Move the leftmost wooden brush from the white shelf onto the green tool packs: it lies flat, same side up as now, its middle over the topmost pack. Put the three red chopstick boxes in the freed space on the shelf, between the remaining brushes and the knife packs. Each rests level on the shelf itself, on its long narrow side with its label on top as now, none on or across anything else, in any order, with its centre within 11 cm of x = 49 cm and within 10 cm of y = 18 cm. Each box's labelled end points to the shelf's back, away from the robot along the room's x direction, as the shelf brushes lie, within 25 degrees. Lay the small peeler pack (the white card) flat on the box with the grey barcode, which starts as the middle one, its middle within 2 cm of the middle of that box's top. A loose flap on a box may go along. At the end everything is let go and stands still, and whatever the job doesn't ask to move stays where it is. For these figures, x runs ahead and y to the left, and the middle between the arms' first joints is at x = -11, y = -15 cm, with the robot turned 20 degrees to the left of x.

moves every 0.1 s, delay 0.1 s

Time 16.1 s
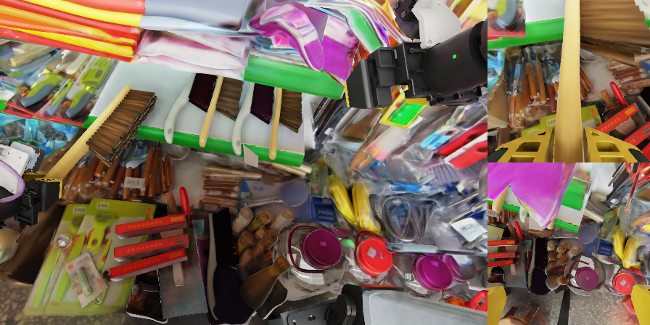C556 R558558323487588545598503521093 L419622312525560576594502467018

L491500473499516495490
L498505472498516494490
L499508472498517493490
L492510470498518492490
L496504474499513491490
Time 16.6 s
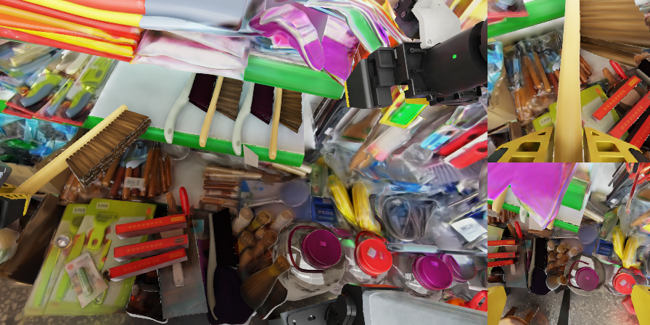C556 R558558323487588545598503521093 L406626304534564569587506452018

L503509478500511490490
L509515482500510489490
L504524483499509488490
L505515485500505488490
L507515489500503489490
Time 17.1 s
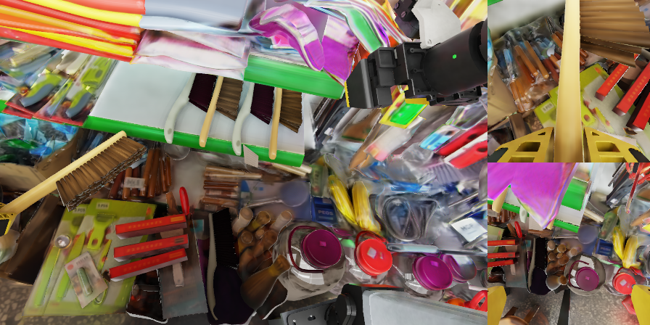C556 R558558323487588545598503521093 L397637299541566563580506441018

L509519493500501489490
L508529496500500488490
L507521496500499489490
L503520498501499490490
L499520500502498492490
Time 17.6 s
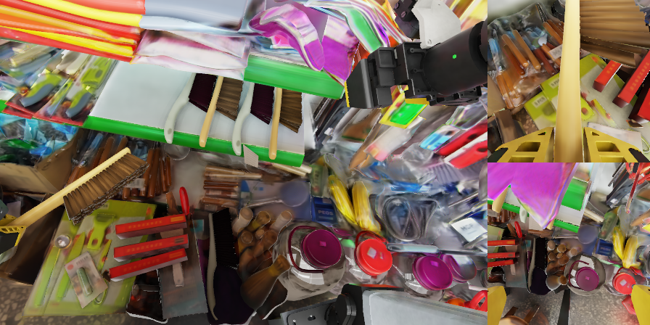C556 R558558323487588545598503521093 L396650297545565561578503438018

L498529500501498491490
L504521497501498490490
L504521498501498490490
L501522499501498491490
L498529500501497491490
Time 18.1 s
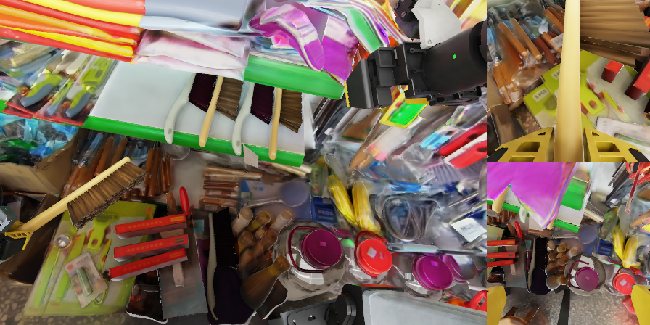C556 R558558323487588545598503521093 L392663298545565561578505437018

L503521498500497490490
L504520498500497490490
L501522500500498490490
L498528501500498490490
L503521498500498489490
